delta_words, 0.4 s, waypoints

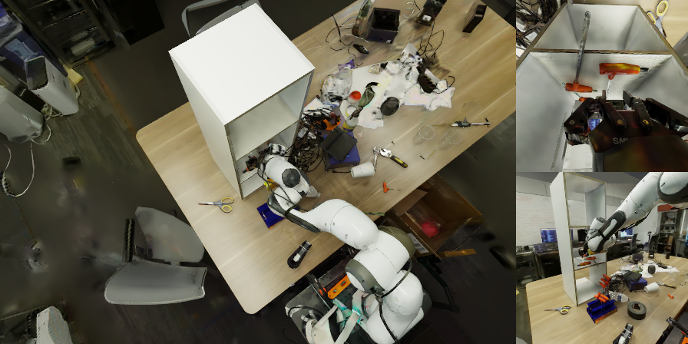R -18 1243 483, -38 76 53, -81 0 -58, 40. Camera 1627, 0 95 31, 100 0 0

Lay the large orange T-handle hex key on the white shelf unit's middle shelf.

R right 43 up 53 near 54 tipnear 1 tipright 1 close 1
